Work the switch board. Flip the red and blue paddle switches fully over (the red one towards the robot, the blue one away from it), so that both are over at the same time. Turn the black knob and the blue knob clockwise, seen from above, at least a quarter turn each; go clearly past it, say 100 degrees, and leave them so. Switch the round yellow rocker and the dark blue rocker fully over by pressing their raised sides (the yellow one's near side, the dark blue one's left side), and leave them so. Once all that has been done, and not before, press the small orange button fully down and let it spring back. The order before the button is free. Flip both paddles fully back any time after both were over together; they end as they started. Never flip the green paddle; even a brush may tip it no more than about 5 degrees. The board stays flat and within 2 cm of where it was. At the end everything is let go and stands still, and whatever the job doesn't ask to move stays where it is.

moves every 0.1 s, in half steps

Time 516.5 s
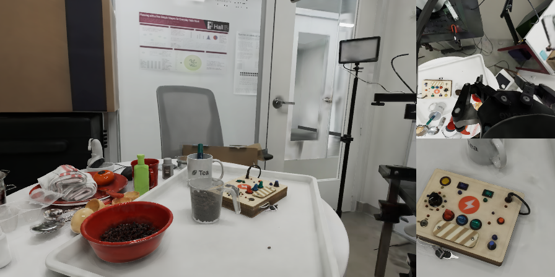C510 R521471322500594467445472421083e632367326

R499514526504492502463
R499526553505486503463
R498542577507482503465
R497550594510480503474
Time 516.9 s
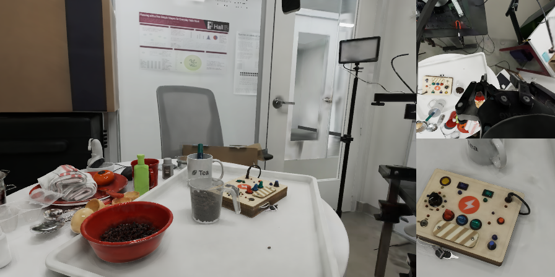C510 R521474328501595468450473418058e630367327

R497556598510480503483
R495544575508484502491
R494544573507482503500
R493544574509482504500
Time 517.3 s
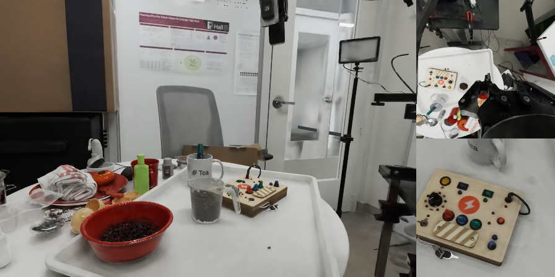C510 R521481339502596472457475413045e625367330

R492546585509480504500
R492538572507484503500
R493542574507482503500
R489546577510482503500
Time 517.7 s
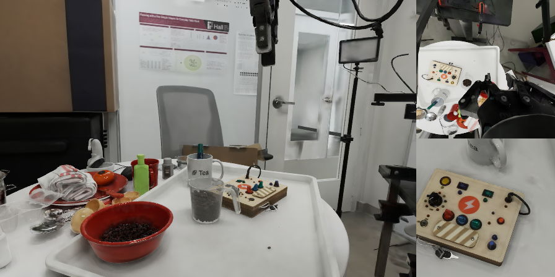C510 R521488349503597475464478409045e620368332

R490550586510480503500
R488542572508484502500
R489546574508482502500
R488548576507480503500
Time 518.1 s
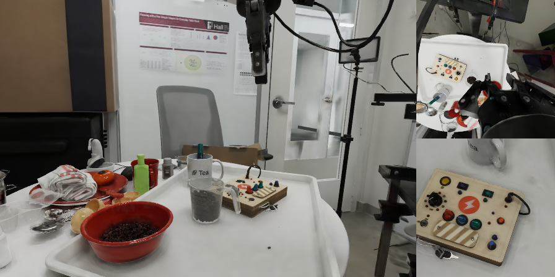C510 R521495359503598479471481406045e615369335

R488554585509480504500
R488544572507484503500
R489548573508482502500
R489552574508482502500
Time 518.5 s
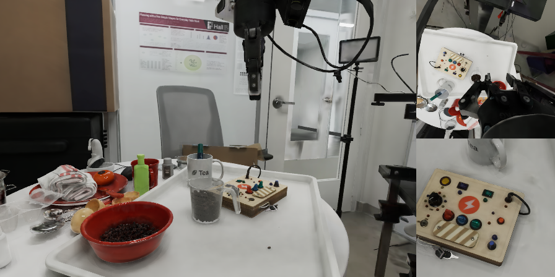C510 R521502368503598482479483404045e609371339

R488558581510480503500
R488550570508484502500
R488554572508482502500
R487558574508480502500
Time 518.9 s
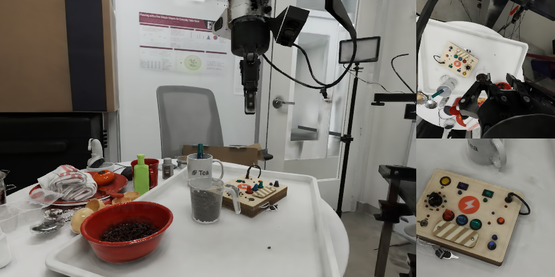C510 R521511377504599486487486402045e602374342

R486564580509478504500
R488552567507482503500
R489558568508482502500
R488560570508482502500
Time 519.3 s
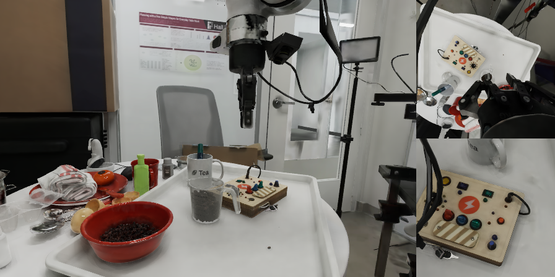C510 R521519386503599489495489401045e596378347

R489568574510480503500
R489558564507484503500
R489564564507482503500
R487568563507482503500
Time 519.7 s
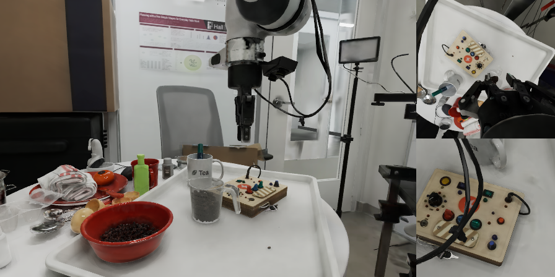C510 R521528393502600492502492400045e590383351

R487576565510480503500
R486564556508482502500
R488564548508482502500
R486560542507482503500
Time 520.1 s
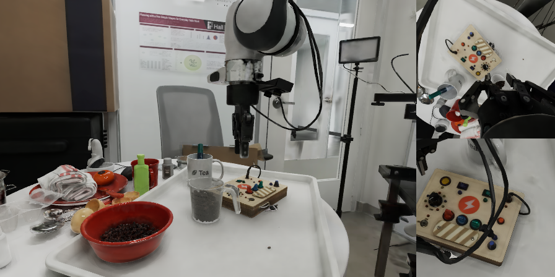C510 R521538399502600496510496401045e584388356

R486554538507484503500
R488548534507486503500
R487536527505488503500
R487530523505490504500
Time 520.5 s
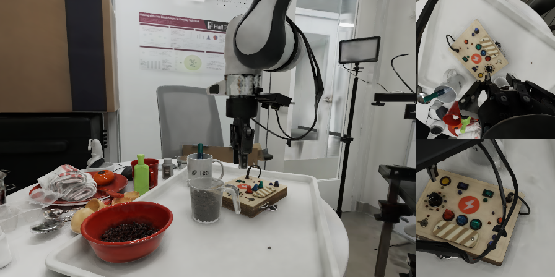C510 R521545402502600498515498401045e581393358

R489524519503492504500
R490522517503494504500
R489520514501494503500
R489520514501494503500
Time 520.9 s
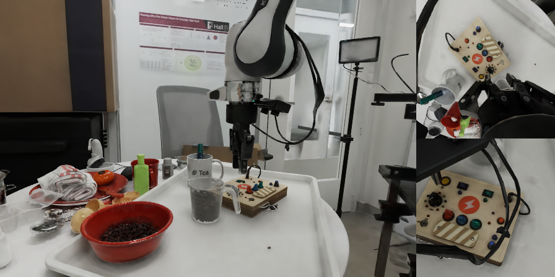C510 R521549403501600499517499401045e579395360

R489520514501494503500
R489518514
R489512513
R488506512
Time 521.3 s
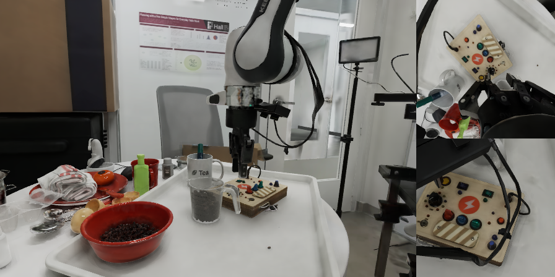C510 R521551404501600499518499402045e578397361

R488502512
R489500510
R490500511
R493500510
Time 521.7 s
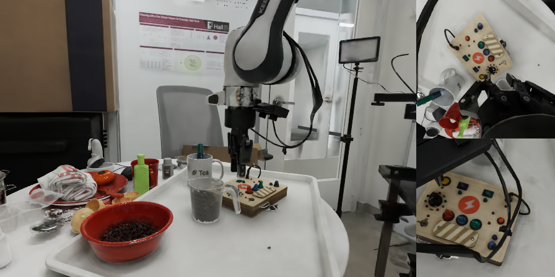C510 R520551404500600499519499402045e578397361

R495500506
R496502503
hold
hold
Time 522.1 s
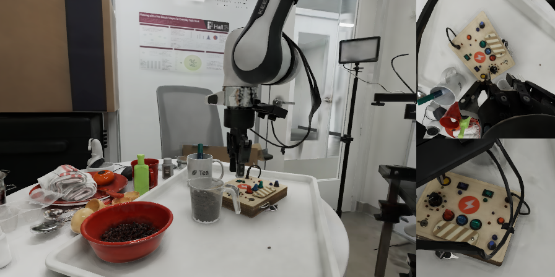C510 R519551405500600500519500402045e578398362

hold
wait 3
R502512505
R502524510501502498500
R501536512
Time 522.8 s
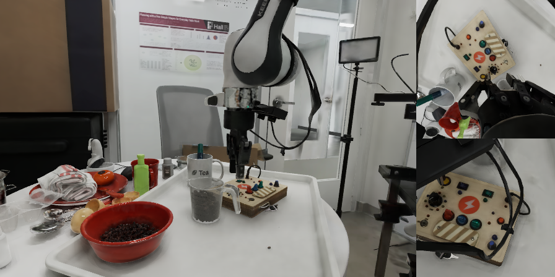C510 R519553405500600499519499402045e577399363

R501542512
R501540512502504501500
R502534510
R501528507
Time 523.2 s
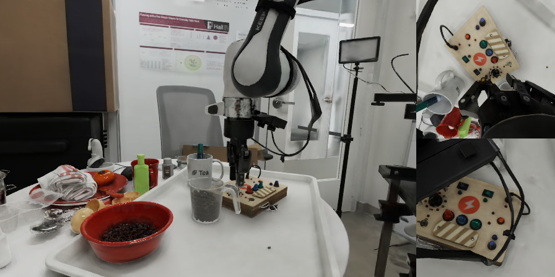C510 R520558406500600500519500402045e575403364

R499522506
R496520503
R496520503
R497518501
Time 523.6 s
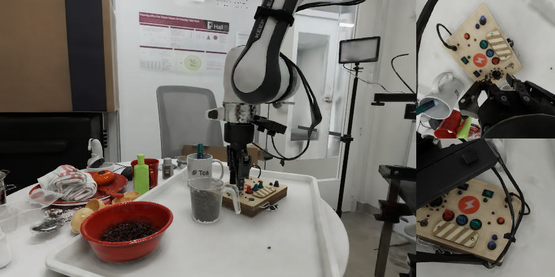C510 R520561407500600500519500402045e574405365

R497512501
R497508501
R497502501
hold
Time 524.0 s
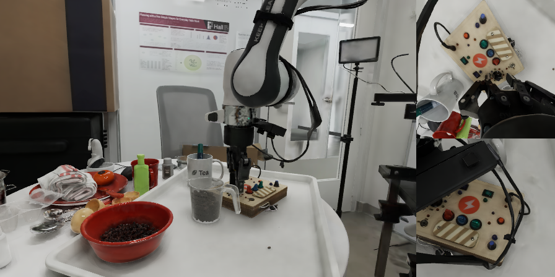C510 R519562407500600501519501402045e573406365

hold
hold
hold
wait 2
R498500499498504499460
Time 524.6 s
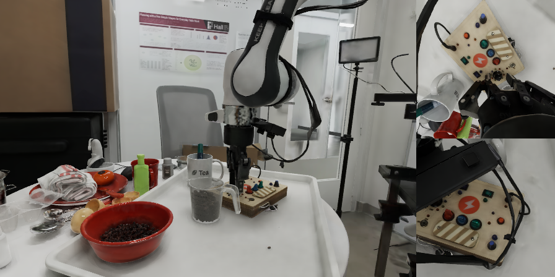C510 R519562407500600500518500402044e573406366

R496502500498504499460
R497508501498520499460
R498516499498534499466
R500514500499574497474
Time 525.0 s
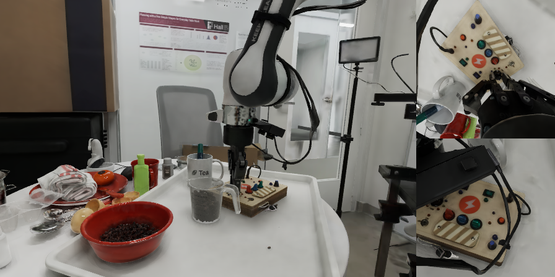C510 R519562407499600500506500400022e573406365

R500514500501606498477
R500514500502632496477
R500514500500646496477
R502514501500650496490
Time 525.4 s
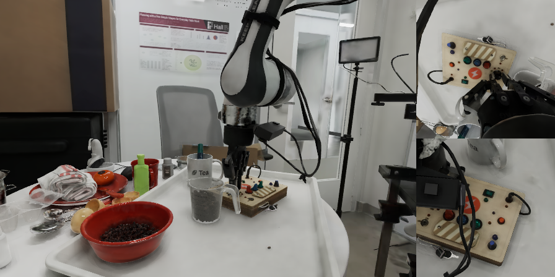C510 R519562407498600500443499418022e570407360

R503514499498652495490
R503514499498646495490
R503514499498638495490
R503514499498618495490
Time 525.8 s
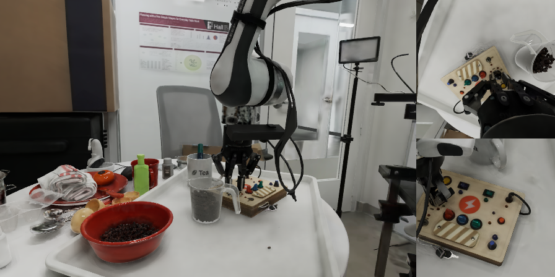C510 R518562407498600500403498478022e566408353

R504514497498602495490
R504508497498574495490
R502500496498552495490
R502498496498530495523
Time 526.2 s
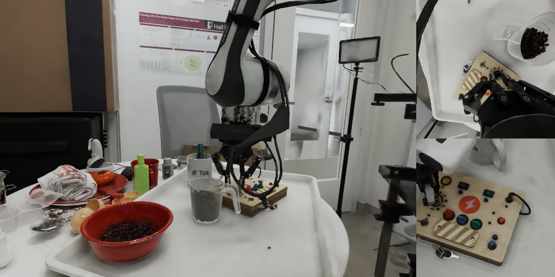C510 R518562407499600501401499516022e564409349

R502496496498518495523
R504480495499508497523
R506462492499502497522
R517448497499500497514
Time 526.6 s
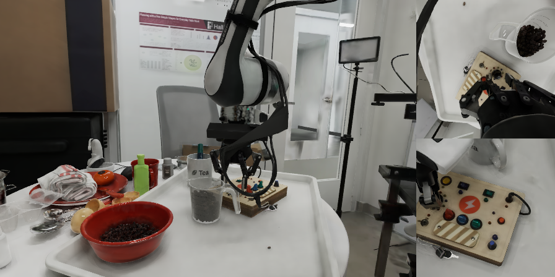C510 R518562408500600502402499521042e563409348

R526438497496500498506
R550446506
R568458511
R576470512495498497500
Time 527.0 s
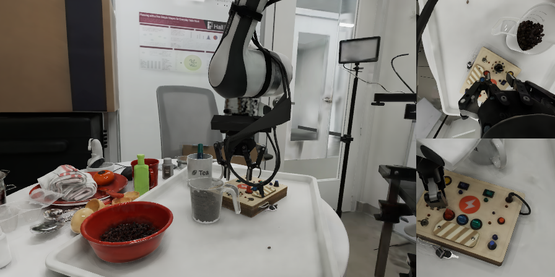C510 R522557411500600502403499522045e565406348

R565478509495496497500
R551490505
R536496499
R529502496
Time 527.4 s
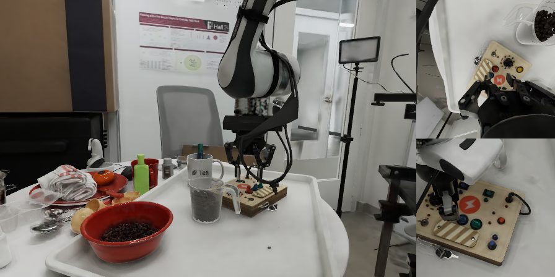C510 R529558413501600501403501523045e567405350

R520502494
R515506496
R511508496
R509512495
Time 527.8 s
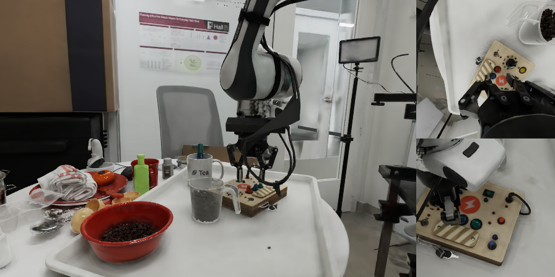C510 R530559413501600500403501522045e567405352

R508516497
R507516499
R506512501
R504506502
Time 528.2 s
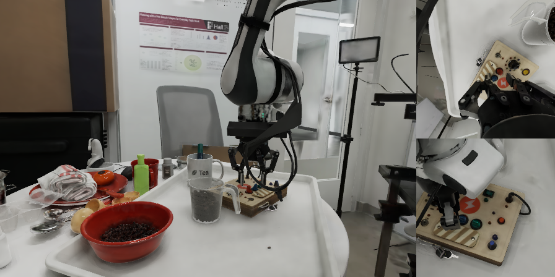C510 R531562412501600500403501522045e566406352

hold
R500498504
R500498504
hold
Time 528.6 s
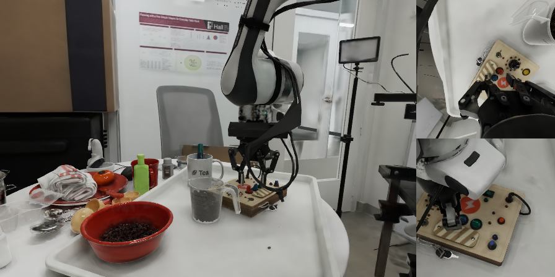C510 R531562413501600500402501521045e566407353

hold
hold
hold
hold
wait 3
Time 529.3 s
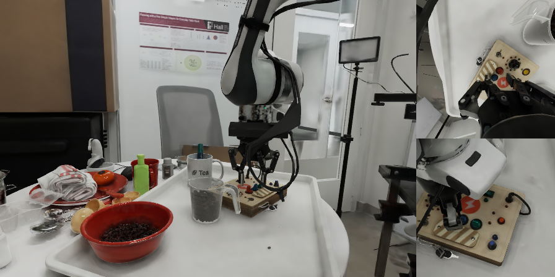C510 R531562413501600500402501520045e566407353

R501498498500502500464
R499498497500504500464
R499498497500502500467
R499498497500502500476
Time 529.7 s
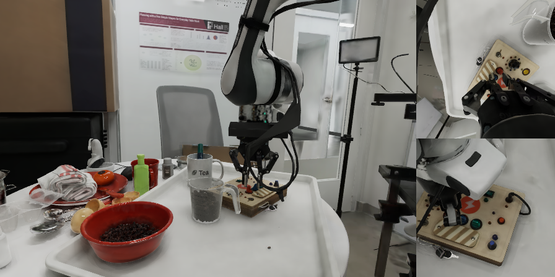C510 R531562413501600500402501521021e566407353

R499498497500502500484
R499498497500502500493
R502496496500502500536
R502494496500502500536
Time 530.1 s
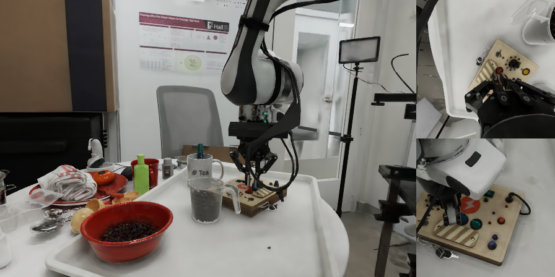C510 R531562413500600500402500521012e566407353

R501480494500494500536
R503466490500484500530
R484454492500468500522
R470446494501452498514
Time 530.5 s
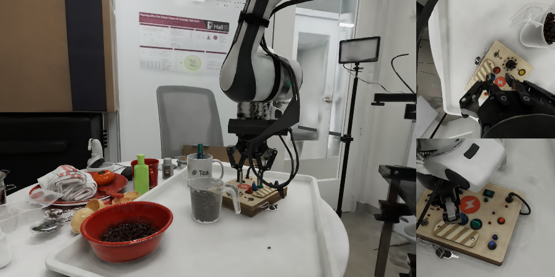C510 R529559413499600501401499514043e567405352

R450458498499446497460
R433474501497446496460
R440488504497456496460
R444508506501456498466
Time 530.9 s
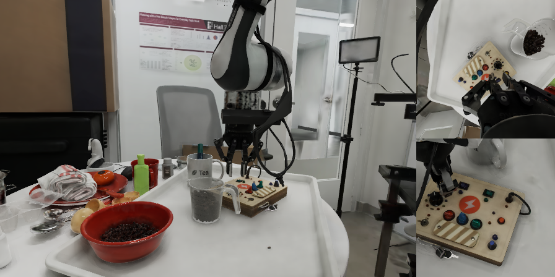C510 R519554413498600501400498491021e568404351

R452524508504456500474
R461534508504460500483
R471542510508458502491
R480544515510456503500
